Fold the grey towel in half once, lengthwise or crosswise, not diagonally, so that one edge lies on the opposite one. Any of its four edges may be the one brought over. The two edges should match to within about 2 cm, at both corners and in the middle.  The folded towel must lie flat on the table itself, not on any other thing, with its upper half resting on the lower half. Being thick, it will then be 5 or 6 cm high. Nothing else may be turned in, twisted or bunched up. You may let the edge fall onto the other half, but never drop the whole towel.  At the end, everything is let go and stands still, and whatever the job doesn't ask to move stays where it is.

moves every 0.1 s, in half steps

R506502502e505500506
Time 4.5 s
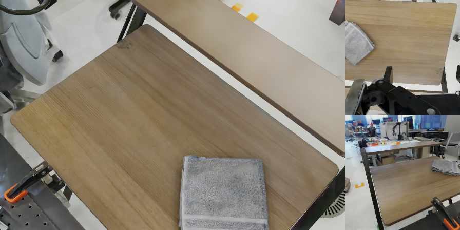C557 R457595361509600503426505567090e391519256

R525508508499494504500e519498519
R556518515496490505500e542498540
R595530525495482509500e570500566
R637546532494476513500e602506590
R674568533493472517500e631516610
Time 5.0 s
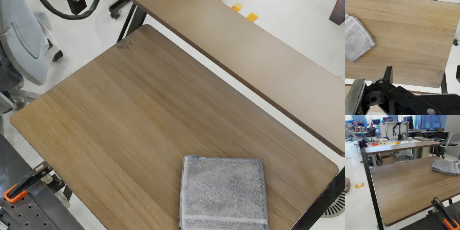C557 R468600362505600502420503561090e399519262

R705592528490468518500e656532624
R725620516488464517500e673554630
R738646503488462517500e686578629
R675610504492472512500e641566592
R676624488492470512500e644584583
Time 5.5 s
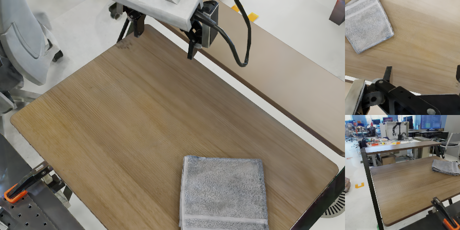C557 R505623360494600496411496545090e425528280

R680638466492466512500e645602573
R696666438491462514500e653626567
R652628449493472510500e619604550
R649646433492472512500e618620543
R639654424492468512500e613632535
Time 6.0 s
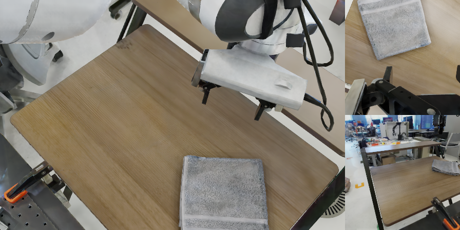C557 R532652347486598489405490528090e448545289

R636666408492466512500e609642526
R622668398490466512500e602648517
R604654403492470512500e587638510
R580620424493474508500e565618506
R559576453496482505500e542586505
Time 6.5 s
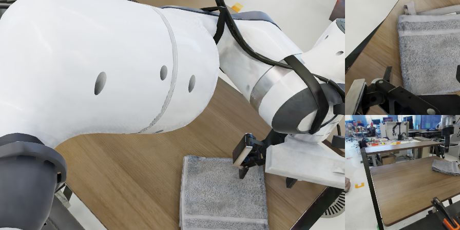C557 R548682327480596482402482512090e463565291

R541532483497488501500e524554505
R529502501498492499500
R519488506498494499500
R514486502
R509488499
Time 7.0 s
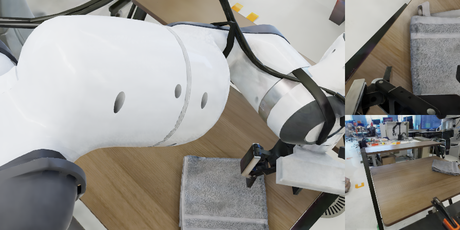C557 R552685327481596482402482509090e465571291

R507492498
R507496498
R504498499
hold
hold
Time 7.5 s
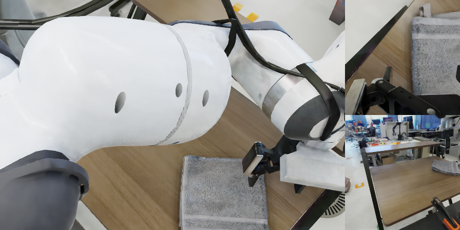C557 R553684327481596480402482508090e466572291

hold
hold
hold
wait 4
R496516501500500500460
R494528500500500500460
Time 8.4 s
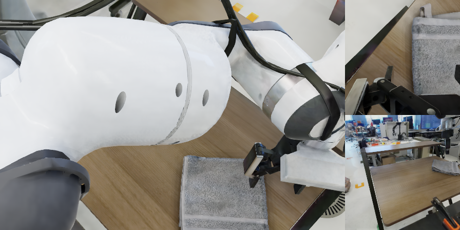C557 R553684326481596480402482508082e466572292

R494538500500500500462
R496534501501500498472
R499534502501500496470
R503530503503502497479
R503528503503502497489
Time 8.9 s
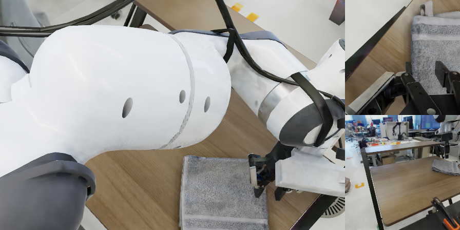C557 R551690326479596479402481508038e466574292

R505526504
R505526504
R507526504
R507524504
R507518504
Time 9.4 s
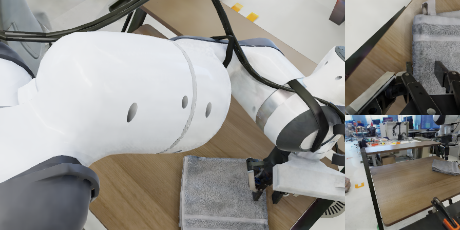C557 R551693326479596479402480507038e467576292

R508514507
R508510507
R508508507
R508508507504502495462
R508508507504502495462
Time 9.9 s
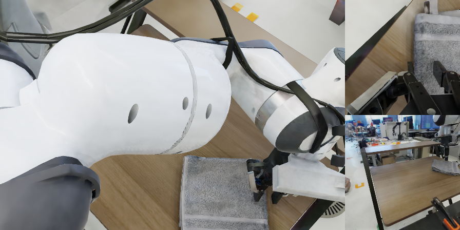C557 R551693326480596479402481507030e467576292

R505508504503502497465
R501506503501502498475
R498504499500502500484
R498500499500502500491
R498498499500502500491
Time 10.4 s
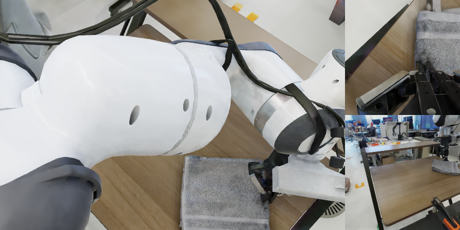C557 R552694326481596480402482507009e467577293

R498498499500502500491
hold
hold
hold
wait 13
R482460503500500494491
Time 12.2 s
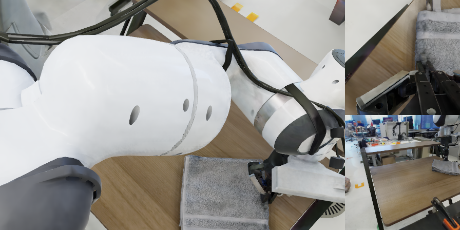C557 R552694326481596480402483508009e466575292

R467422504500500485491
R436396505498500480491
R406384504495500477491
R387406498494498473491
R379432491492498470491
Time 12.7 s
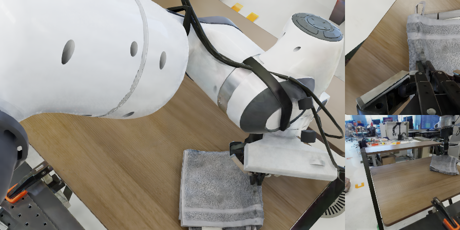C557 R543679331494598481400496509009e456555292

R390460482492498472491
R406480479492500466491
R422490482492500458491
R438496485494500452491
R445496489495498450491
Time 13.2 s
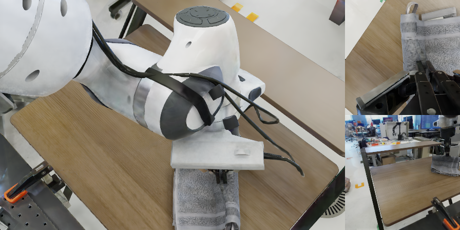C557 R527677330518596477403521509009e440540292

R456496495495498448491
R463494497495498448491
R473494500495500448491
R480494502495500448491
R488494505496500446491
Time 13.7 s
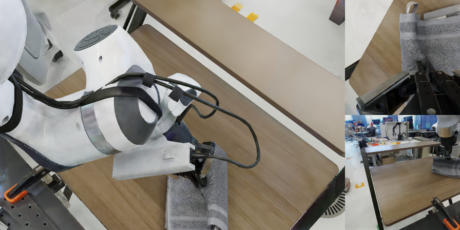C557 R518678328548584475414551507009e427537299

R496498507496498444491
R503502511495498444491
R508504513495498444491
R514500515491498441491
R518496516491498436491
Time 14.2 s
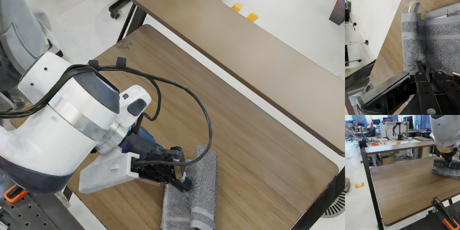C557 R511681327570566473433574508009e414542311

R517496518491496436491
R514498521491494434491
R514502523493494448491
R511506526494492460491
R514506529494492471491
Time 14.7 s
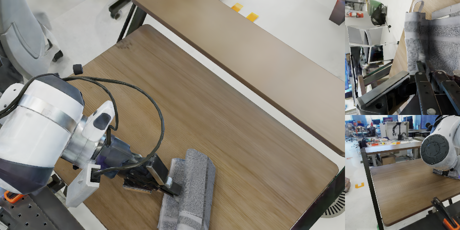C557 R507684326585544470455589505009e403552323

R518502531496494478491
R519498533498494480491
R518498535499494483491
R516498536499496483491
R514500536497496484491
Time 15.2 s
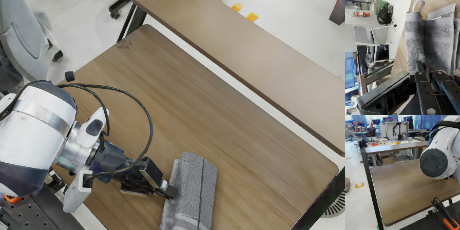C557 R505686326587540470460591504009e400556326

R514500536497496484491
R518496535498494485491
R521492534498494487491
R523490532498496487491
R525488533497496489491
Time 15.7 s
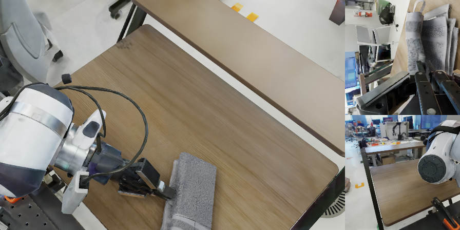C557 R505687326588538470462592504009e399558327

R525488535499496489491
R520492529499496491491
R513498519498498493491
R506500508
hold
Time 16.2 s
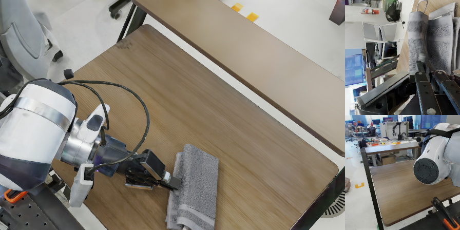C557 R507686330590533472466594503009e399560329

hold
hold
R499496497
R499496497
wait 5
R499496497499500502517
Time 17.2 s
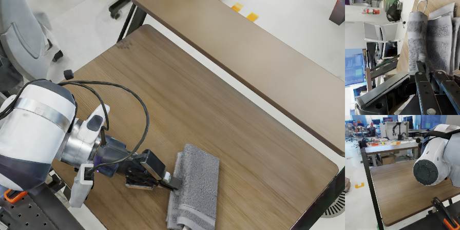C557 R508687330590533472467594503009e398561329

R499496497499500502517
R499496497499500502516
R499498497499500502508
hold
hold
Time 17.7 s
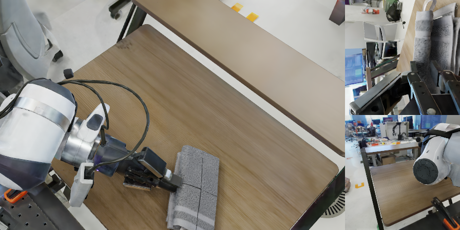C557 R507686330590533471466594502026e399560329

hold
hold
hold
hold
hold
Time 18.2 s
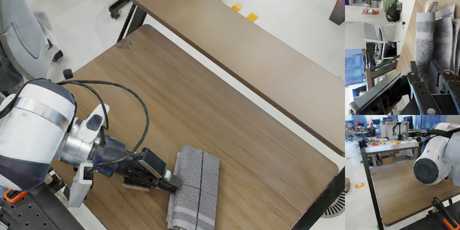C557 R507686330590533471466594502026e399559328

R482488503502500513508
R463474505502500526508
R453452504505500537514
R447430502507500544508
R452414500507502544514
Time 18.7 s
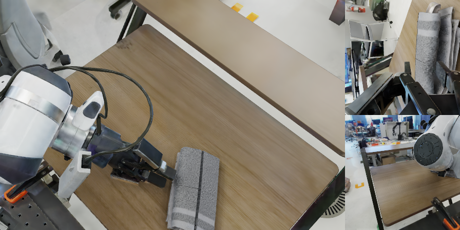C557 R503680331584546472453588502043e401548320

R456404495507502544507
R466432496506502533505
R473462494505502523500
R481488494504500514500
R487504496502500507500
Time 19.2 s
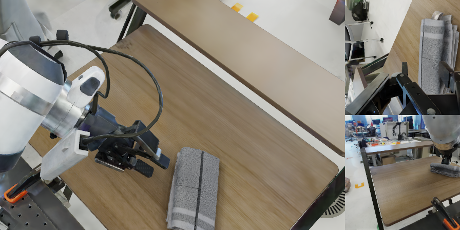C557 R499668331576559473439579504049e406532302

R492508500
R495508503
R498506506
R501504504
R501502504
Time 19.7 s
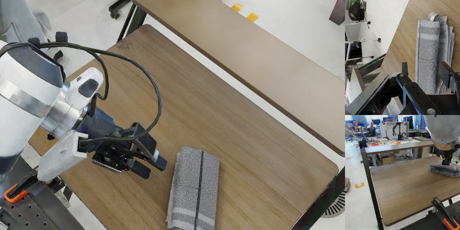C557 R498669330575561473438578505049e406532301

R503502503
R503502503
R503502503
R503502503
R503500503
R503500505
R503500505
R501500504
hold
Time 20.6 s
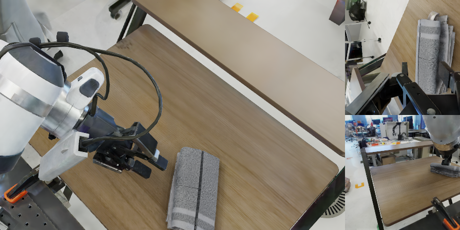C557 R498670331575560473438579505049e406532302

hold
hold
hold
hold
hold
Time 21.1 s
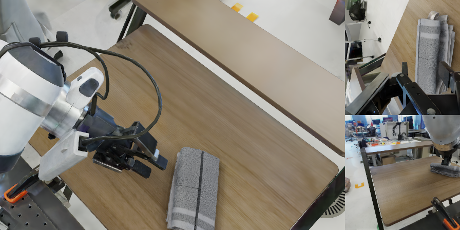C557 R498670331575560473438579505049e406532302

hold
hold
hold
hold
hold
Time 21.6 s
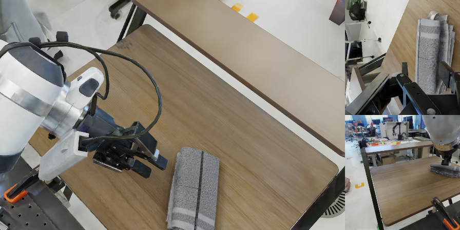C557 R498670331575560473438579505049e406532302

hold
hold
hold
hold
hold
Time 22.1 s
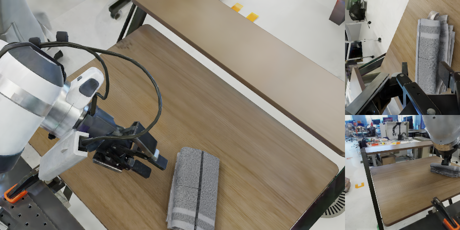C557 R498670331575560473438579505049e406532302

done
